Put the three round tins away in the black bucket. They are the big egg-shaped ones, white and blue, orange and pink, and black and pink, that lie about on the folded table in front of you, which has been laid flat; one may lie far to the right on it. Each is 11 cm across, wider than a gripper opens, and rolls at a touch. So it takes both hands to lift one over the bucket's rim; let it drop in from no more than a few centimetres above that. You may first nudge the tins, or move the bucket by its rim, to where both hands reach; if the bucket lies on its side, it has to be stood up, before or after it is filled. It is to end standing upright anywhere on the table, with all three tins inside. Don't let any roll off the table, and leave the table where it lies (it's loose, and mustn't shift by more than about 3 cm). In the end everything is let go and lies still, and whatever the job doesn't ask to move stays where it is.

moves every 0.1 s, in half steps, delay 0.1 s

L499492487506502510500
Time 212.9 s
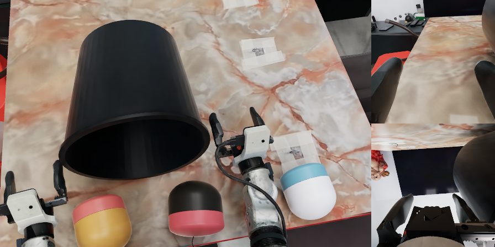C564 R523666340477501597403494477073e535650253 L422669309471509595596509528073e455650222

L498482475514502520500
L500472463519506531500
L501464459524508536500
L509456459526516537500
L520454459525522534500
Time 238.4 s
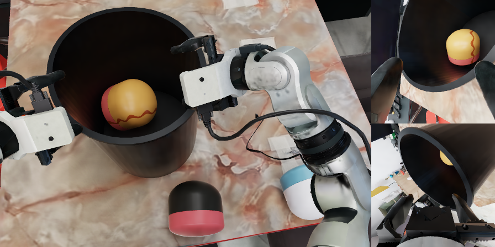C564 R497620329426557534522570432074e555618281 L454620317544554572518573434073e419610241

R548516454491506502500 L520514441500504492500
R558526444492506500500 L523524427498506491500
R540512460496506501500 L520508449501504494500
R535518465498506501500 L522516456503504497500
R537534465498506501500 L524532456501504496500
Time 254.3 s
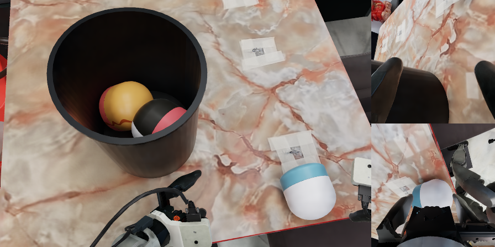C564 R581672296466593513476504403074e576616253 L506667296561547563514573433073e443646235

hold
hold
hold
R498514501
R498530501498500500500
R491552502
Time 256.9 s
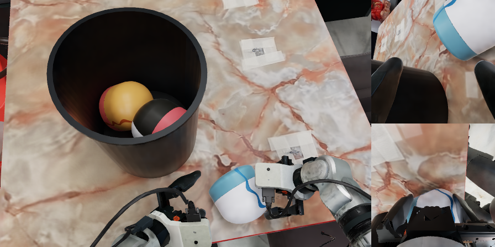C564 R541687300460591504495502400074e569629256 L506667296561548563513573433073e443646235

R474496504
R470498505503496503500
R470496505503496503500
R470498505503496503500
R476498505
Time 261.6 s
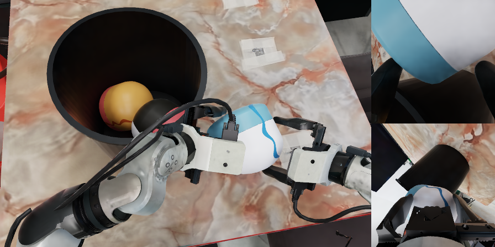C564 R534638314427542553483564425074e576616246 L511634315551570549484564425073e452619270

R436366539521480509500 L476374533518498492500
R420384543519480504500 L460394540517498490500
R410402545516480502500 L447410543515496487500
R409436540512480501500 L448440537511500488500
R414466536506482499500 L456464531509502488500
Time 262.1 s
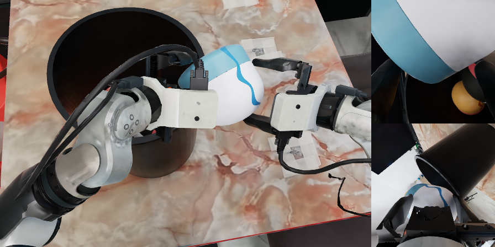C564 R519615326422536551491574434074e574609261 L496613327548561564496574433073e447610271

R420490535503486497500 L463480526507506487500
R444498520502490499500 L489486512504510491500
R444504520503490497500 L489490512504510491500
R435506524505488495500 L482498516507510489500
R419506533506484493500 L461500528509506488500
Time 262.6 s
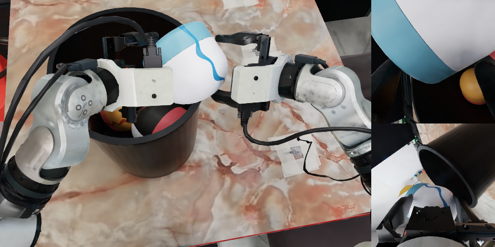C564 R508615333421539548497575434074e567610273 L485614332547558566501575434073e442611269

R443504518505486497500 L486494515507508489500
R445508516503488497500 L489498514506510491500
R443510516505488497500 L489502514507510489500
R436510518505488497500 L477504519507506489500
R446504512505488497500 L488500516507506489500
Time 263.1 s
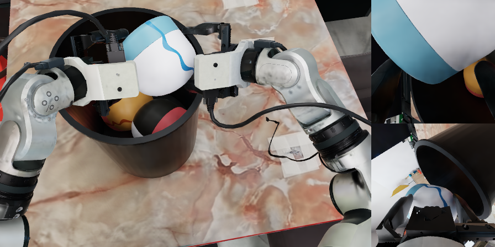C564 R496619340421543544504576435074e557613282 L473619338548555568507575435073e438614266

R453498508504490499500 L497494512506508491500
R458498503504490499500 L500492508506508491500
R461496501504490501500 L505490505506508493500
R466494498506490501500 L507488504508508494500
R466492498506490501500 L509486504508508494500
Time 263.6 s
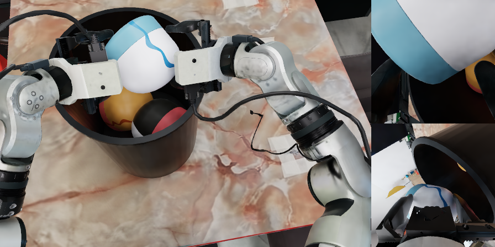C564 R491622343422545543507575435074e551613286 L468622340548554569510575435073e437615265

R468490497506490501500 L509486504508508494500
R466490498506490501500 L507486506506506493500
R466490496503488503500 L507486504506506493500
R471488493505490503500 L512484503506508493500
R476484490505490503500 L516480500506508493500
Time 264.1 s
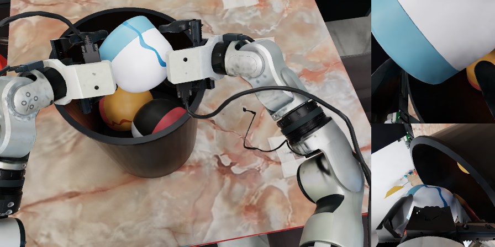C564 R488624345422546542509575435074e548613287 L466624341549553570511576435073e436615265

R478482489505490503500 L520478501506508493500
R480482489503492503500 L521478499505508495500
R480482489505492503500 L521478499505506495500
R480482489505492503500 L521478499505506495500
R480484489505492503500 L521480499505506495500
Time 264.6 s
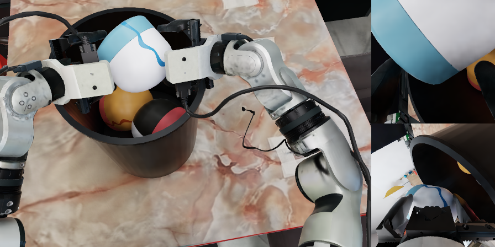C564 R488624345422546543509576435074e547613287 L466624342549552570511576436073e436615265

R482486490503492503500 L519482498505506495500
R482486490503492503500 L519482498505506497500
R482488490503492505500 L519484498505506497500
R484490490501492504500 L519486498505506497500
R484490490501492504500 L519484498505506497500
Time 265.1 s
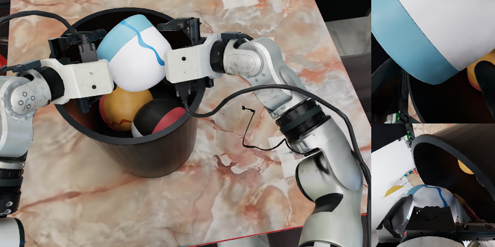C564 R488623345422545543510576436074e547613287 L466623342549552570511576436073e436615264

R484490490501494504500 L519486498505506497500
R482490490501494504500 L519486498505506497500
R482490490501494504500 L518486500505506497500
R482490490501494504500 L519486498505506497500
R482490490501494504500 L519486498505506497500
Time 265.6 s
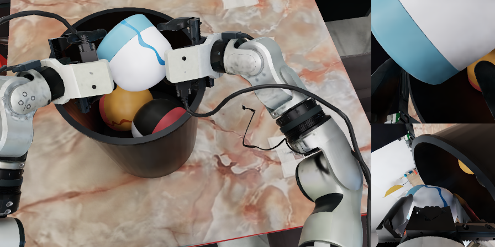C564 R488623345422545543510577436074e547613287 L466623342549552570511576436073e436615264

R482490490501492504500 L518486500505506497500
R484490490501492504500 L519486498505506497500
R484492490501492504500 L519486498505506497500
R484490490501494504500 L519486498505506497500
R482490490501494504500 L519486498503506497500
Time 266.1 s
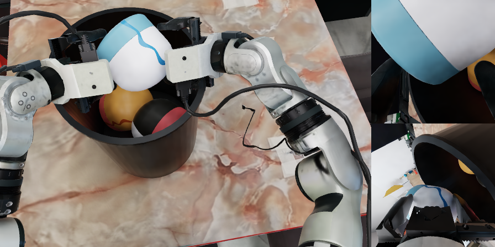C564 R488623345422545543510577436074e547612287 L466623342549552570511576436073e436615264

R502492492501494504500 L499486496505506497500
R521492497501494504500 L479486493505506497500
R537492498501494504500 L463488490505506497500
R555498509 L445492491
R569490506494504501500 L435492481505498497500
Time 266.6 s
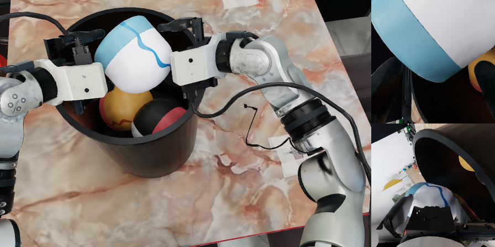C564 R491621344418543539512578439074e550612286 L463621340554549568509578438073e434615262

R571478494492506500500 L439490470509502498500
R572478480492506500500 L445484454507502497500
R567482476494504501500 L455474453
R558486479496504501500 L459476456
R551486483 L465480465
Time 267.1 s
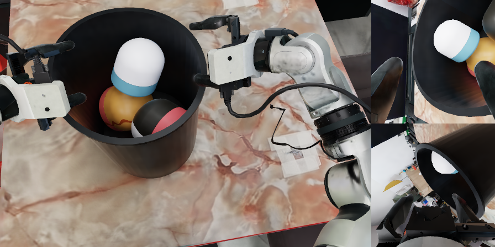C564 R503617340419544538512577437074e557611282 L453619331557546569508580440073e428616256

R539492491 L470486477
R534496494 L474492480498494500500
R532502495 L474496480496492501500
R534504495498506501500 L473498482494492501500
R531504497 L477496484494492501500
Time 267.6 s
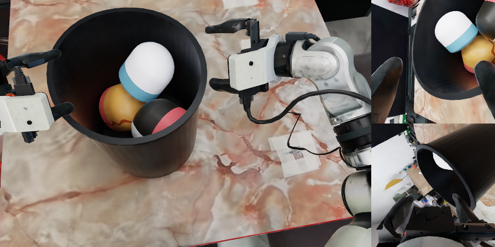C564 R508616337418544538512577437074e561610279 L451617326556547568508579440073e425616252

R531502499500506500500 L476500486494492501500
R531502499500506500500 L475500484494492501500
R531502499500506500500 L475500484494492501500
R526502502498508501500 L476500488496492499500
R521502505498508501500 L481500496498492500500
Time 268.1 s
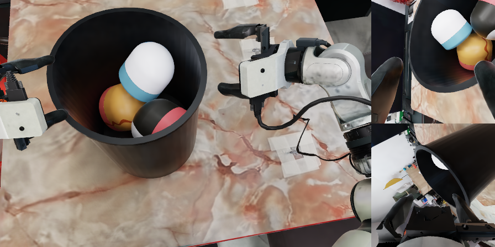C564 R512616335418543538512578439074e563610277 L449617323555549568508578437073e423616250

R517502506498508501500 L482500498498494500500
R517504508496508499500 L482500500498494500500
R517504508496506499500 L482500500498494500500
R519504508496508499500 L481500502498492500500
R515502506498506500500 L485502501498494500500
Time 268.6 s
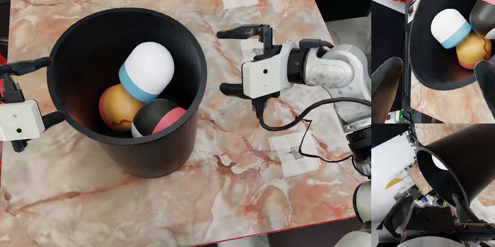C564 R513616335419543539511578438074e564610277 L448617323554549568509577437073e423616249

R508500502 L489502502
R501500502 L494502501
hold
hold
hold
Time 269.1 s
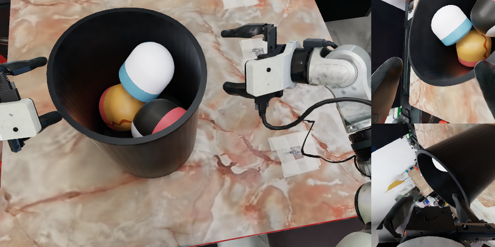C564 R514616336419543540510578438074e564610276 L447617323553549569511577437073e423615249

hold
hold
hold
hold
hold
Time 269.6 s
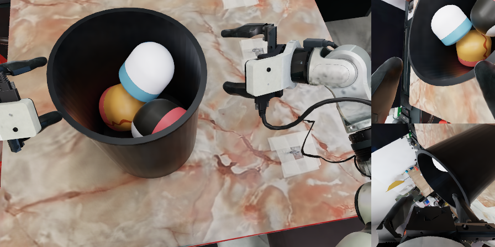C564 R514616336419543540510578438074e564610276 L447617323553549569511577437073e423615249

hold
hold
hold
hold
hold
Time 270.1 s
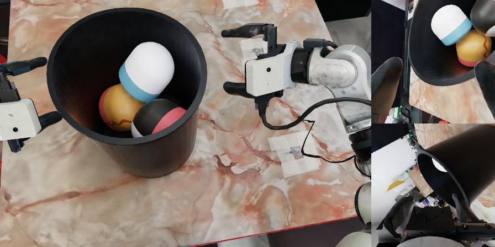C564 R514616336419543540510578438074e564610276 L447617323553549569511577437073e423615249

done
